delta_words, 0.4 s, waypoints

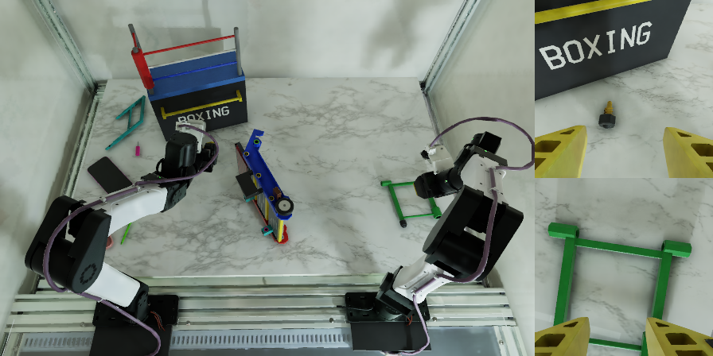R 435 856 470, -11 93 36, 96 1 28, 34. L -174 810 570, 13 49 86, 99 -4 -13, 48. Camera 946, 0 87 50, 100 -1 0

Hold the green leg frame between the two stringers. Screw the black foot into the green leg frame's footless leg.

R right 46 down 8 near 27 tipnear 9 cw 9 tipright 2 close 1 L left 20 down 70 cw 2 tipleft 2 close 1
